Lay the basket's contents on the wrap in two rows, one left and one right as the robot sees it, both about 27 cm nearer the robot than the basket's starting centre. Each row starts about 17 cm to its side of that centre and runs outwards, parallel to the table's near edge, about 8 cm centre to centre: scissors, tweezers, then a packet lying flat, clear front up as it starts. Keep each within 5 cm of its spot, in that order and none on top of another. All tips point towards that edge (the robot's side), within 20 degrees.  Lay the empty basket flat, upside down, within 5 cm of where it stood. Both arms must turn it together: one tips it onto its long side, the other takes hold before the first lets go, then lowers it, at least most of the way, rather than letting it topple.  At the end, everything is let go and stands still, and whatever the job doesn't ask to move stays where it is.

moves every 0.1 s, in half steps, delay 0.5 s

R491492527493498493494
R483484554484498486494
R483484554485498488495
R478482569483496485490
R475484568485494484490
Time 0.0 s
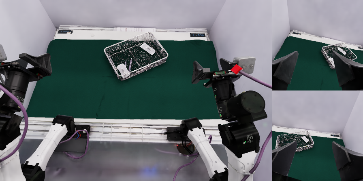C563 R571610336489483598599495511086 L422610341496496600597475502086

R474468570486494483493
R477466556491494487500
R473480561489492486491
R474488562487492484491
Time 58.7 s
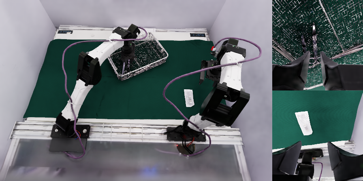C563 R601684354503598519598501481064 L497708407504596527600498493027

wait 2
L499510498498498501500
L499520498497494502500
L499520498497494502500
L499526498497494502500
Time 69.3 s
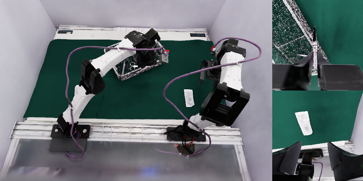C563 R601684354503598519598501481064 L521690385528594517496519402009

L540506441498568501492
L541508438498568501492
L542504437497568499492
L542502437498568497492
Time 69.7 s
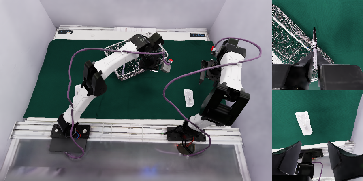C563 R601684354503598519598501481064 L526690381530595512468522408009

L541502435498568497492
L537504433498568497492
L538506430496568498492
L536508427496568498492
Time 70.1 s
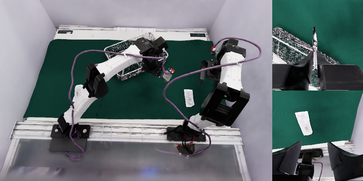C563 R601684354503598519598501481064 L531692376531595506443523421009

L536510424494568499492
L536510424496568498492
L535510422495568496492
L533520419493568497492
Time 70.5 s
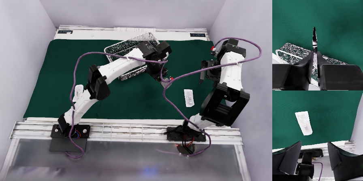C563 R601684354503598519598501481064 L537692370533594501424527441009

L532530417492566498492
L523558428489554505492
L513574439485540510492
L505576452483528511492
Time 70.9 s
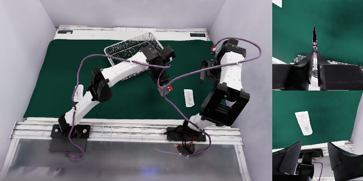C563 R601684354503598519598501481064 L543693364532594494410529466009

L499568462483518511492
L499552465484514508492
L500536467485510507492
L501526468486508504492
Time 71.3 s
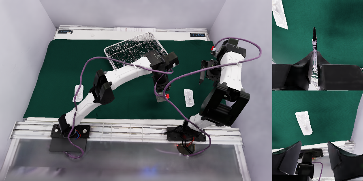C563 R601684354503598519598501481064 L548698357530594487405529491009

L501514468485506503492
L498510468485506503492
L498510468487506501492
L498512468486506504492
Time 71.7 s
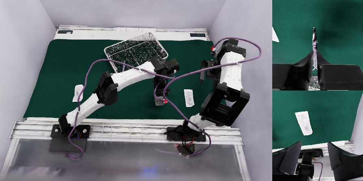C563 R601684354503598519598501481064 L547709355523596483403523497009

L495516467486506504492
L494518466484506505492
L492514465484506505492
L492508465486506504492
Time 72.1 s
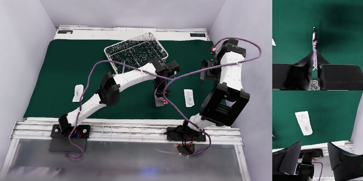C563 R601684354503598519598501481064 L548712356522596482403522497009

L492506465486506504492
L493500467488506503492
L493500467488506503492
L493500467488506503492
